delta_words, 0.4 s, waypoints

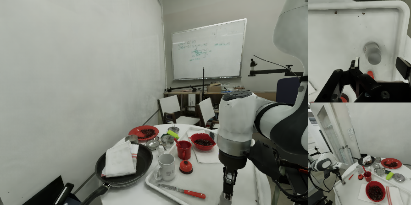R 231 422 343, 1 100 0, -58 1 -82, 66. Camera 527, -2 25 97, 100 7 0

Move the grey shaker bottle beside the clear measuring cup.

R left 2 down 53 away 3 tipaway 0 close 11
